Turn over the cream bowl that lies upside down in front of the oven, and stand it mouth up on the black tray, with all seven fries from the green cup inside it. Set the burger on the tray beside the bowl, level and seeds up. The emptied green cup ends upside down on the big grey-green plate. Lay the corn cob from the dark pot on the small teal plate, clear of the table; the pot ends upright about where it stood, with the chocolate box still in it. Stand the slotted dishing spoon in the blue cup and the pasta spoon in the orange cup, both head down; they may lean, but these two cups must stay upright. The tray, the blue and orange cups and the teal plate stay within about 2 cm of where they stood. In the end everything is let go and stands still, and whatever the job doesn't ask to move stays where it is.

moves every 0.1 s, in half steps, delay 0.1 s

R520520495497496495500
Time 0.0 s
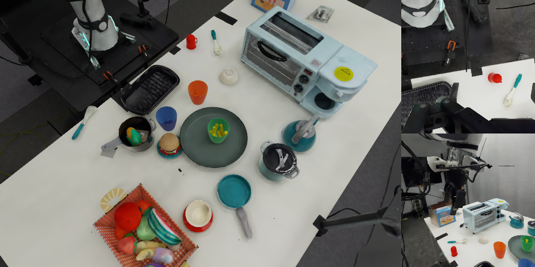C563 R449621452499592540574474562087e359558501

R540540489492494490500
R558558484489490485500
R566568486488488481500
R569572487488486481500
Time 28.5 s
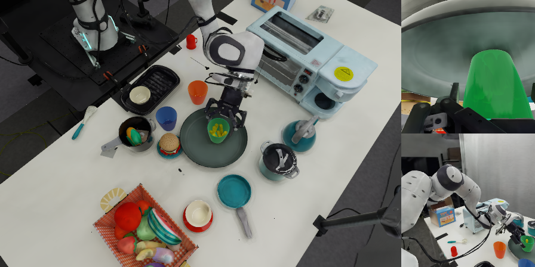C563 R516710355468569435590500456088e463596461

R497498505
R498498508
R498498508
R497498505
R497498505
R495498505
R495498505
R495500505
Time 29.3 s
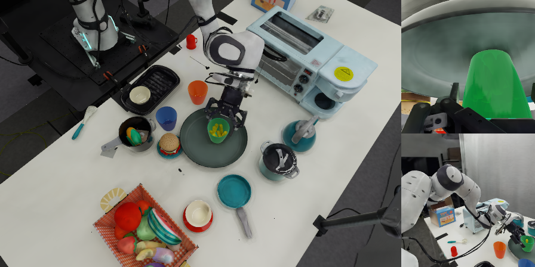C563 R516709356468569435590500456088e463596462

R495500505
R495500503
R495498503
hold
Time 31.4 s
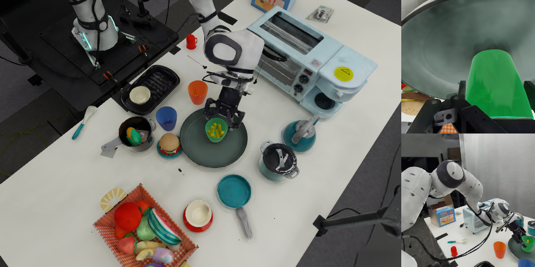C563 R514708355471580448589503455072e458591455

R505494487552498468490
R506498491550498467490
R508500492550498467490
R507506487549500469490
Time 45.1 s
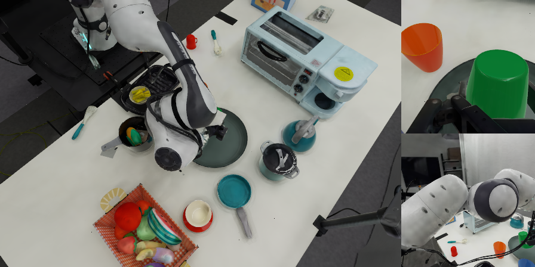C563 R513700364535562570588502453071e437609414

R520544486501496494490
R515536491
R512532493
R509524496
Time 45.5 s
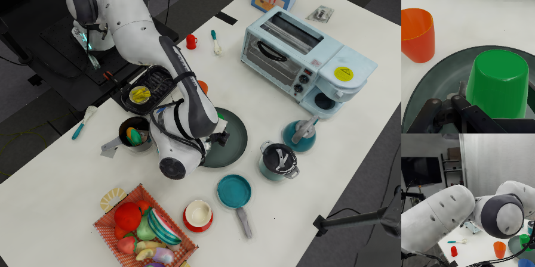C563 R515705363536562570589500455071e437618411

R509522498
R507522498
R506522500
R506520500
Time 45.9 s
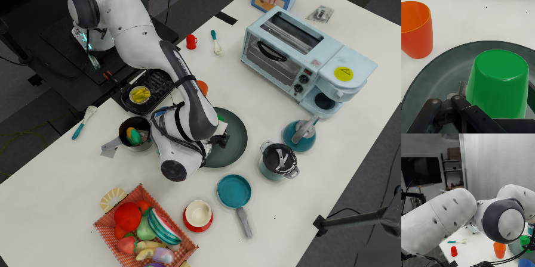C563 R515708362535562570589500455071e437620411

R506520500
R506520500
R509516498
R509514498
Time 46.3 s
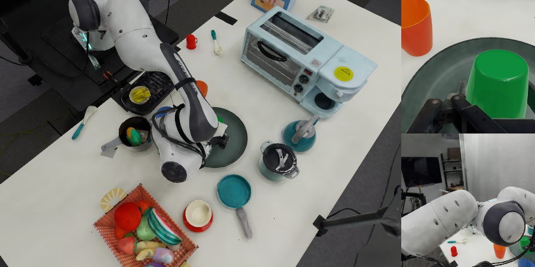C563 R515709362535561571589500455071e437622410

R507514498
R506514500
R506514500
R504514499
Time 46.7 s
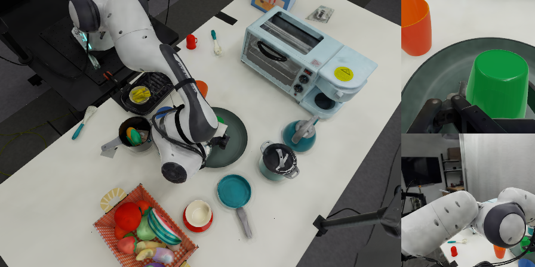C563 R515709362536561571589500455071e436623410

R504512501
R504512501
R504512501
R504512501
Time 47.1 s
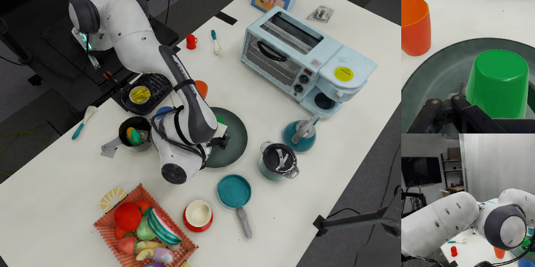C563 R515709362536560571589499455071e436624410

R502512500498500501517
R502510500498500501517
R502508500498500501517
R502504500498500501511
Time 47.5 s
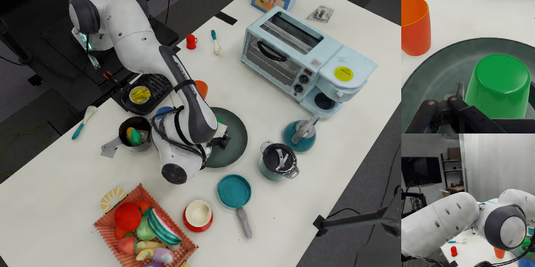C563 R515710363536560571589500455086e436624410

R505496497
R505490495
R500476485
R495464478
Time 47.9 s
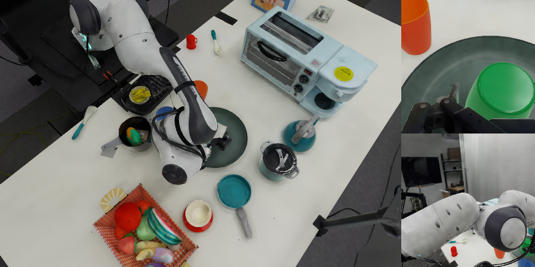C563 R515711363536560571590500455088e436625410

R490448475
R486434474
R483424479
R481420485
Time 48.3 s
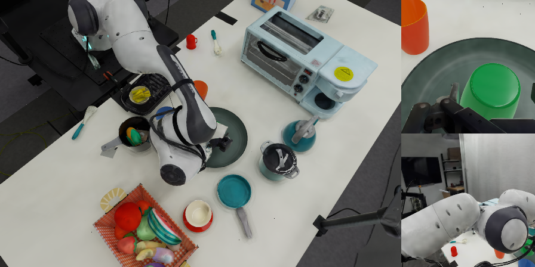C563 R515705359537561570589498455088e435624409

R476422490495494503500
R468428494489490503500
R456444495481482501500
R443456498475476500500
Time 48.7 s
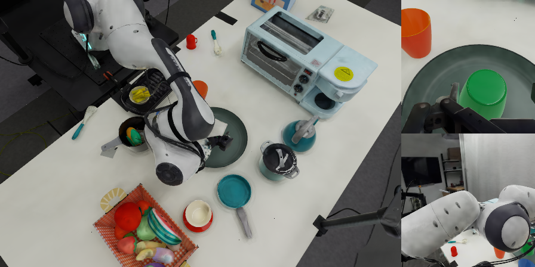C563 R514697356536563568590495457088e434620409

R430470501469468498500
R425480502463464499500
R424484499461462498500
R423484501459460498500
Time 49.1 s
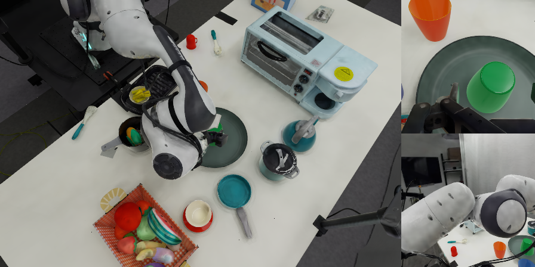C563 R507696353527573563595489472088e435612412

R421484503461458498500
R417482504463456499500
R414482505465456499500
R414482505467454500500
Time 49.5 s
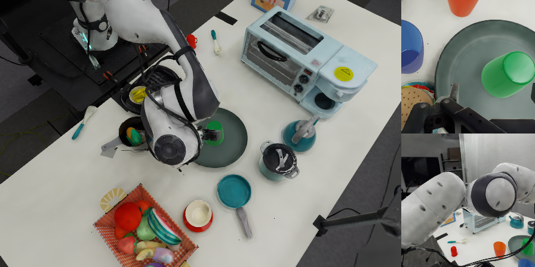C563 R498696351516583553599485494088e437602417

R414482505467454500500
R416482507468452502500
R416482507470452503500
R415480509472450503500
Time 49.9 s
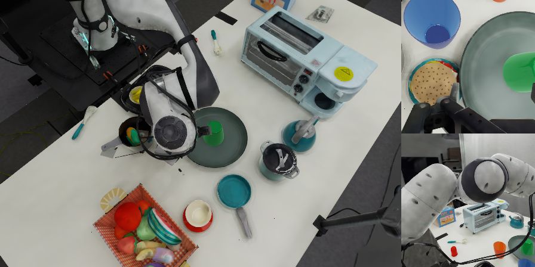C563 R489697348505591542598487517088e438594422

R419480508476452504500
R425480510478456505500
R433480512482462506500
R447480513487472503500
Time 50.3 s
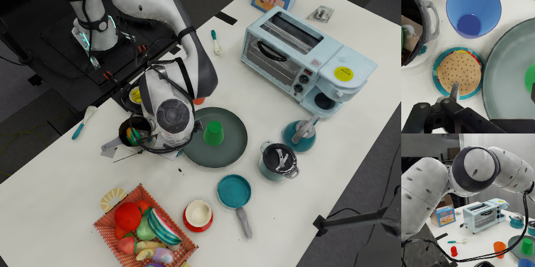C563 R482697347495595532593493537088e439588426

R453480515489474501500
R456480511491476502500
R454480509491476504500
R456480510491476504500
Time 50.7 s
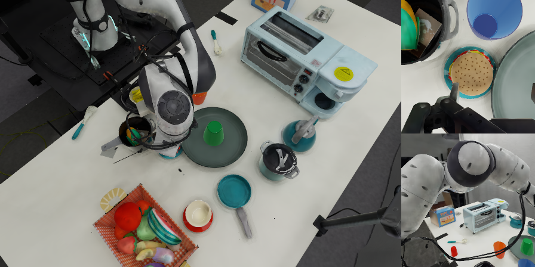C563 R478697347491596528589496545088e439585429

R458480510491476504500
R460478511491478502500
R466478512494482500500
R470478513496486501500
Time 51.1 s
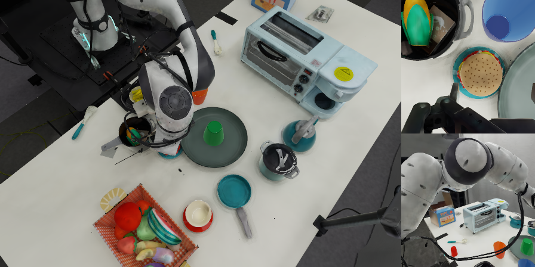C563 R475697346487596524586499551088e439584430

R474478512496490499500
R477480511496492499500
R479480511496492499500
R479480511496492499500
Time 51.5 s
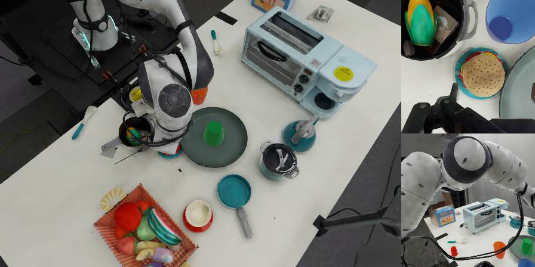C563 R475697346487596523585499553088e438582431

R482482516498494500500
R483488516
R486498515
R489506510
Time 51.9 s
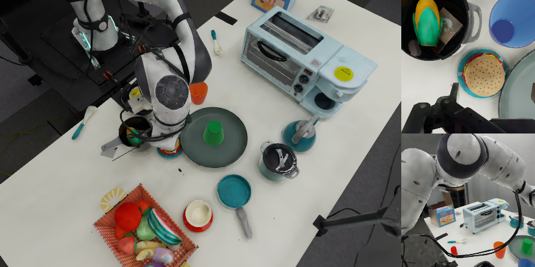C563 R473693347487597521583499555088e437579433

R493508502
R499508498
R501504494
R504502493
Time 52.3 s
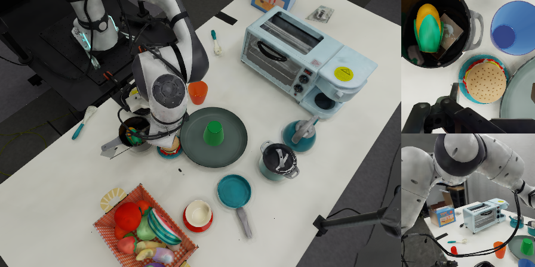C563 R472694349486597522583499555088e436578434

R504502493
R504502493
R503502495
R503502495
R503502495
R503502495
R503502497
hold
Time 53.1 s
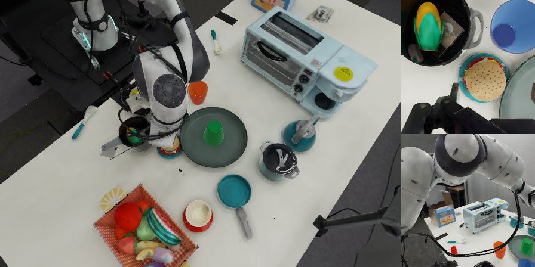C563 R472694348486597521583499555088e437579433

hold
hold
hold
hold
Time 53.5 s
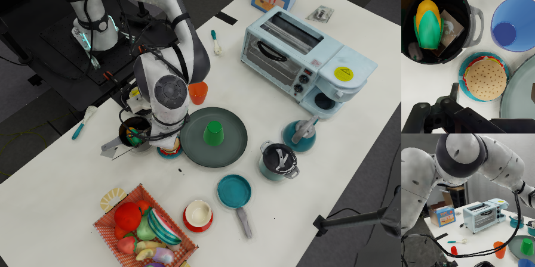C563 R472694348486597521583500556088e437580433

hold
R498512501
R498528501
R498542501
R500552500
R504556499
R509554498
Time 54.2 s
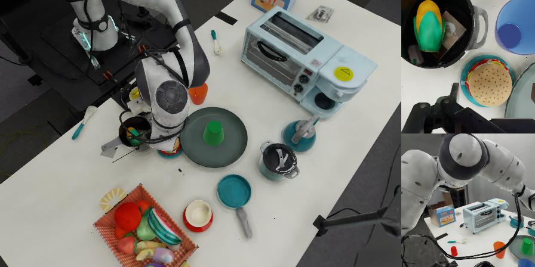C563 R471700348484596522583501556088e438582432

R513542499
R513536499500502494500
R515530498500502494500
R515528498500502492500
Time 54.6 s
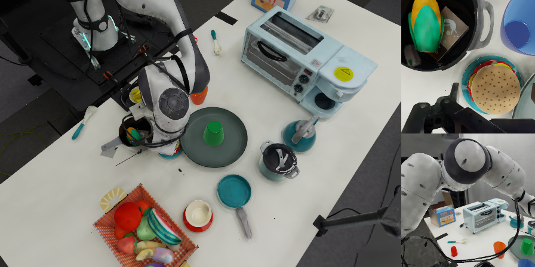C563 R470705348483596522583502556088e440584431

R515522498500502492500
R515522498500502492500
R515522498500500492500
R517522498500500492500
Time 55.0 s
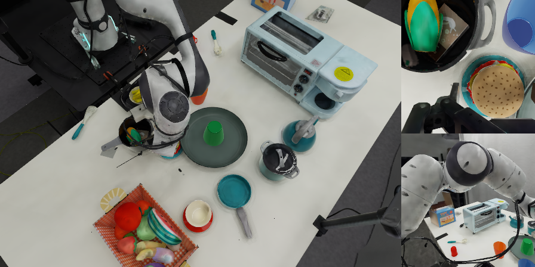C563 R470708348483596522583502555088e440586430

R516522500500500492500
R515522500500500492500
R515518498500500492500
R515514498500500492500
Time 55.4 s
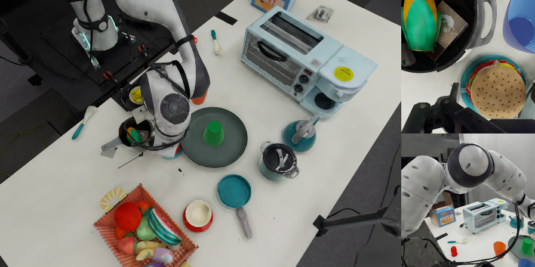C563 R470710348483596522583502555088e441586430

R515510498500500492500
R515508498500500492500
R515506500500500492500
R511506499500500494500
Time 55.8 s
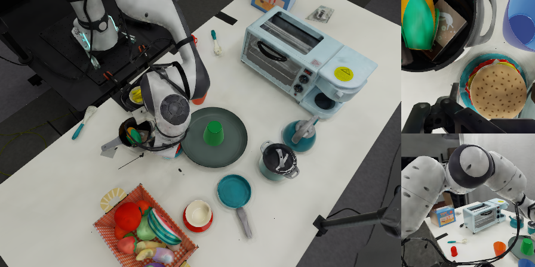C563 R471711348484596522584501555088e441587429

R506504500
hold
hold
hold
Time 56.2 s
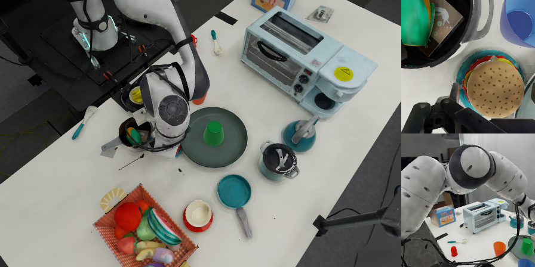C563 R472711347486597522583500555088e440587429

hold
R497498503500500500460
R498496501500500500460
R498496501500500500460
